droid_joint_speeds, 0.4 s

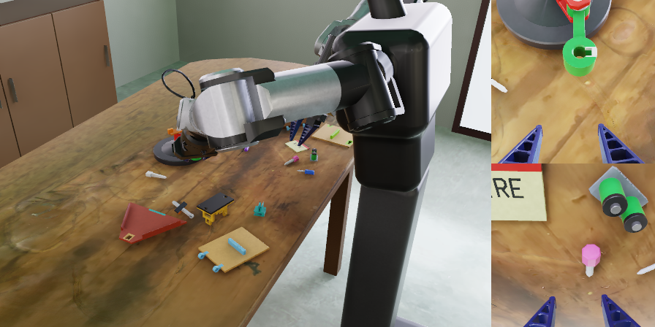R joints -66 -85 85 -142 -53 40 113, 259 -125 63, 19 36 -92, -90 45 -1, 35. L joints -68 81 -81 -114 68 21 74, 436 147 94, 47 -53 -71, -75 -66 0, 43. Camera -241 1130 788, 40 -76 -51, -88 -47 0

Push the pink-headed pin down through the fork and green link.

[0.02, -0.02, 0.01, -0.07, 0.02, 0.07, 0.03, 0.65, 0.00, 0.00, 0.00, 0.00, 0.00, 0.00, 0.00, 0.58]
